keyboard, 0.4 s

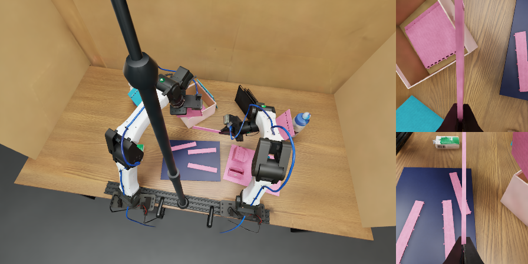R 120 826 431, -84 53 5, 4 -3 100, 2. L -64 753 513, 13 95 29, 4 29 -96, 5. Camera 1003, 1 89 46, 100 -1 0

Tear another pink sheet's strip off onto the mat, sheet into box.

R> a28 f25 s16 q2 l2 x2 L> d33 f2 w20 i11 q9 j6 x5
